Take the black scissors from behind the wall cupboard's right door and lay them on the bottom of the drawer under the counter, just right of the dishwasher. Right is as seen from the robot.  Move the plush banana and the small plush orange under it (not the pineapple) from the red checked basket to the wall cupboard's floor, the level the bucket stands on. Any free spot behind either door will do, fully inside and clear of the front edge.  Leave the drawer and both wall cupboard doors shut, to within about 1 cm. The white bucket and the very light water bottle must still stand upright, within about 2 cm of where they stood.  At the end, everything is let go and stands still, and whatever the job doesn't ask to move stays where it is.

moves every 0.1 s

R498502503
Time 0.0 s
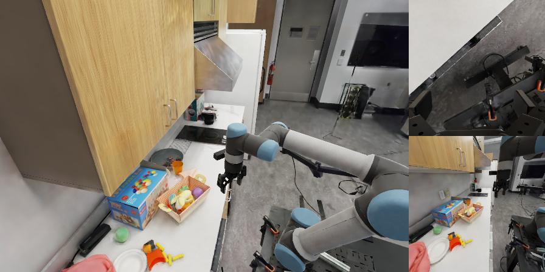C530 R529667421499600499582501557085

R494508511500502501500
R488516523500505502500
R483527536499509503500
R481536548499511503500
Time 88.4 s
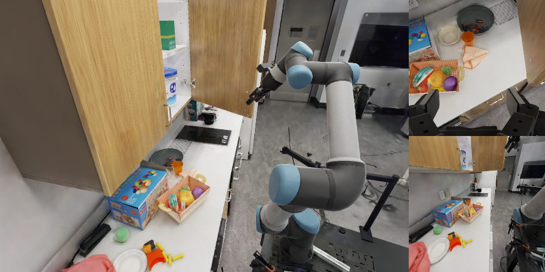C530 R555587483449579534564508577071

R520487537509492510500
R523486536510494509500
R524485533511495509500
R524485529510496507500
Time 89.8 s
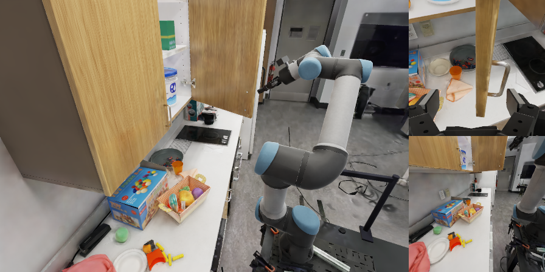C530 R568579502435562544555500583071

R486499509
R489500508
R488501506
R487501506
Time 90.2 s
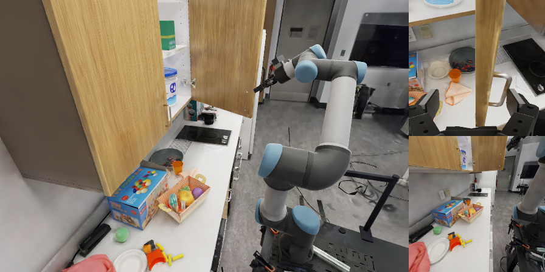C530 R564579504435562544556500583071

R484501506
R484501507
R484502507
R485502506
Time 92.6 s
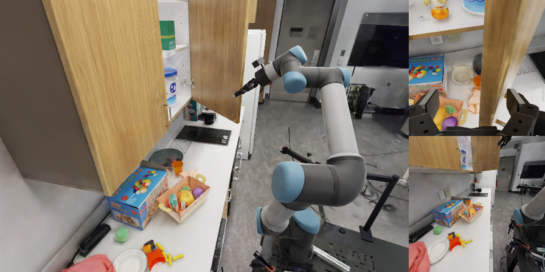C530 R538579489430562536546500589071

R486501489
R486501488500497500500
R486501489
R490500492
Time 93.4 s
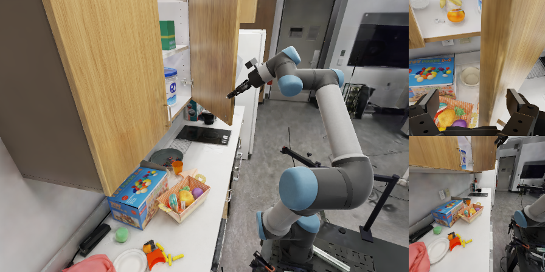C530 R529579483428562532541500591071

R485501491500498500500
R485500491500498500500
R485501491500497500500
R489501493
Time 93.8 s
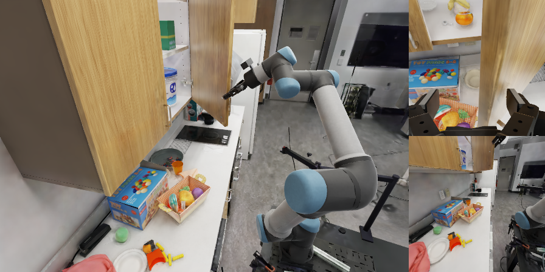C530 R524579480427561531539499592071

R489501494
R488501494499498500500
R484501493
R484501493499497500500
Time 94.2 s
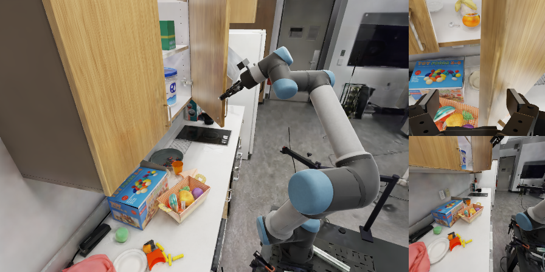C530 R520579477427562529537500593071

R484501493
R484501493500497500500
R484501492
R489501495
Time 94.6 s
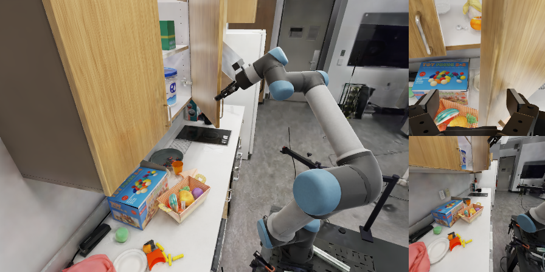C530 R514579475426562527534500594071

R489501495500499500500
R487501496500498500500
R483501494
R483501494499497500500
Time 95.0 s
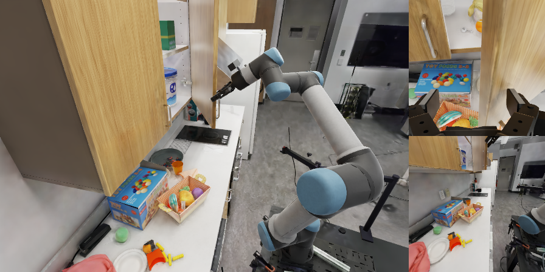C530 R510579473425562526533500595071

R483500494
R483500494500497500500
R483500494
R488500496
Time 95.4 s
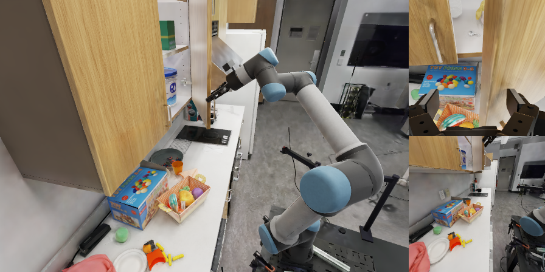C530 R504579472425562524530500595071

R488500497500498500500
R487499497
R483499496500497500500
R483499495
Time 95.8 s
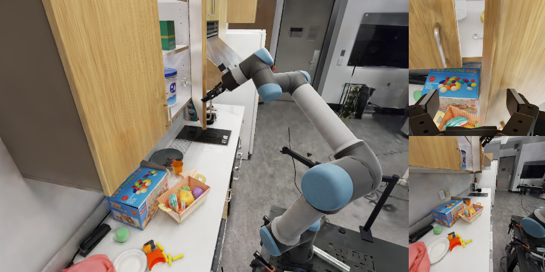C530 R499579471424562522528500596071

R483500496500497500500
R483500495
R482499496500497500500
R487499496
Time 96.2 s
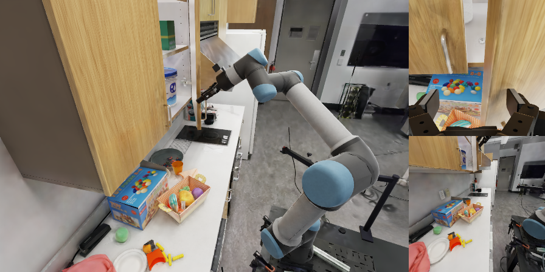C530 R493579469424562520525500597071

R487499498
R486500498500498500500
R482500498
R482500498500497500500
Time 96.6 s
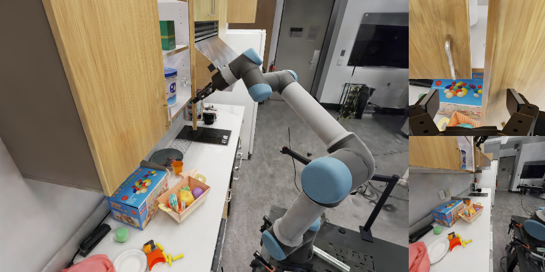C530 R488579469423562518523500597071

R483499498
R483499498500497500500
R483499497
R487500498
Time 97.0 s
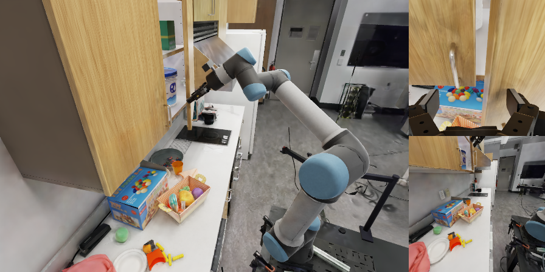C530 R483579468423562516521500598071

R486500498500498500500
R485500499
R482499499500497500500
R482500499
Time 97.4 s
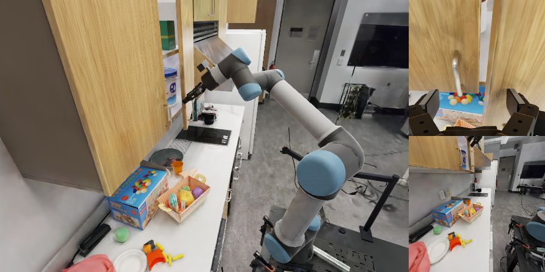C530 R478579468423562514518500598071

R482499500500497500500
R482500499
R482500500500497500500
R487500499
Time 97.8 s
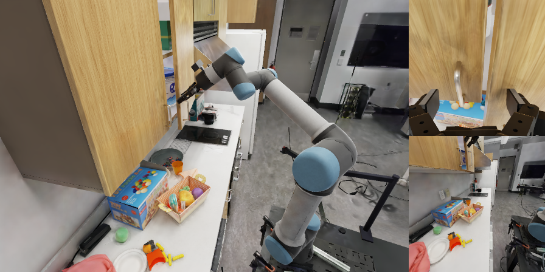C530 R472579469422562512516500599071

R486500500
R486500500500498500500
R482500501
R482500501500497500500
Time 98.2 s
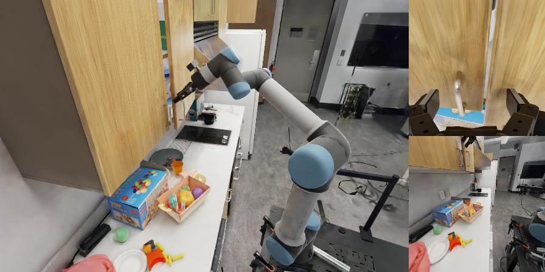C530 R468579469422562511514500599071

R482500501
R482500501500497500500
R482500501
R487500500
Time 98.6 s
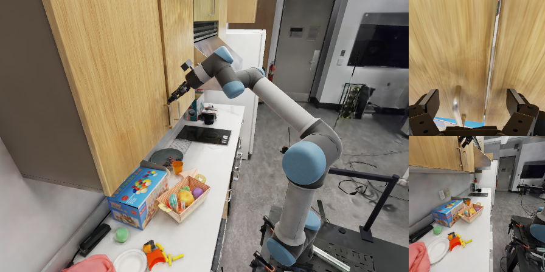C530 R462579470422562509511500599071

R489500500500499500500
R490500501500498500500
R491500501
R495501500
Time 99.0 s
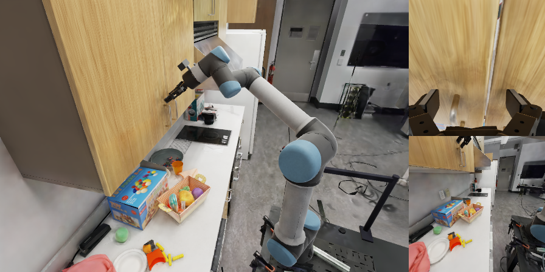C530 R458579471422562508510500600071

R505492497
R513484496500501499500
R526470496499503495500
R534462498499505491500
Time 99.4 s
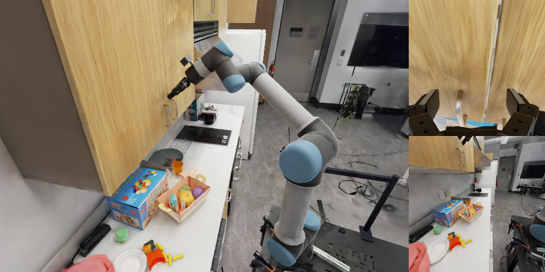C530 R464573470424565509512501599071

R540456501499505489500
R541458503499505489500
R526474503499503493500
R511489502500502497500
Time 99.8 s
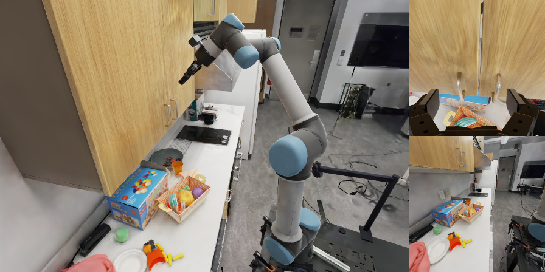C530 R476560469433573511517500599071

hold
hold
hold
hold
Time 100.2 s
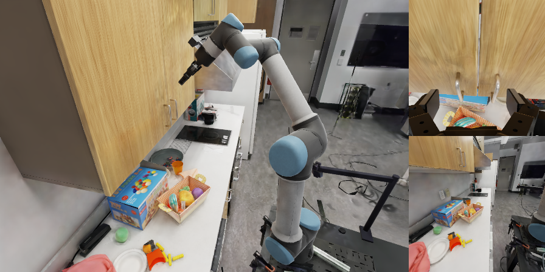C530 R476560470433573512518500598071

hold
hold
hold
hold
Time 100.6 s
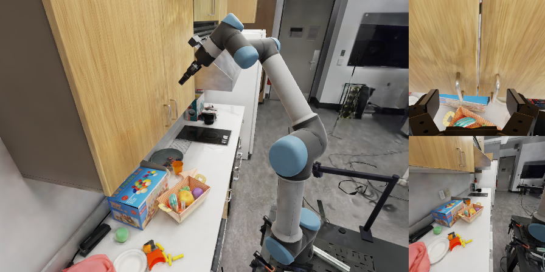C530 R476560470433573512518500598071

hold
hold
hold
hold
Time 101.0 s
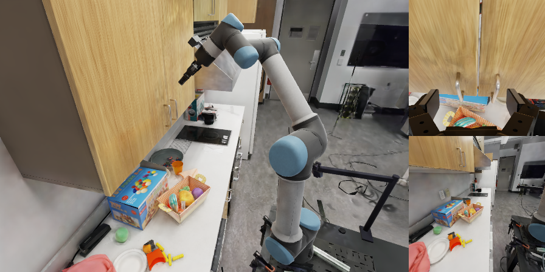C530 R476560470433573512518500598071

hold
hold
hold
hold
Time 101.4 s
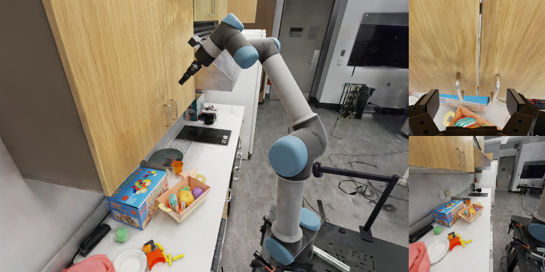C530 R476560470433573512518500598071

done
